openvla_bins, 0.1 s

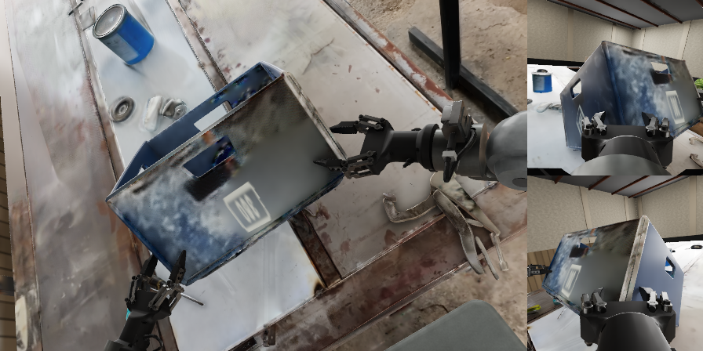R 108 -53 693, -79 -5 61, 35 -86 37, 68. L -180 149 743, 28 -85 45, 82 -4 -58, 72. Camera 863, -44 -40 -81

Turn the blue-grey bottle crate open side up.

136 139 132 127 129 128 168 135 139 132 128 127 128 181
